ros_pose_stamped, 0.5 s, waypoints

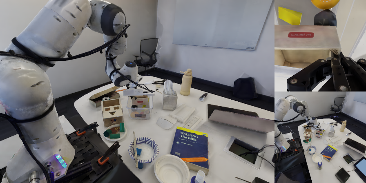R 611 228 124, 27 30 -91, -74 67 0, 6. Camera -11 -470 647, 62 64 -45, 71 -71 -2
pose: {position: {x: 0.6113, y: 0.2277, z: 0.1241}, orientation: {x: -0.397, y: 0.894, z: 0.086, w: 0.188}}
gripper: {position: 0.0057}

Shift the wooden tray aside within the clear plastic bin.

pose: {position: {x: 0.6215, y: 0.2343, z: 0.1199}, orientation: {x: -0.404, y: 0.893, z: 0.095, w: 0.177}}
gripper: {position: 0.0000}
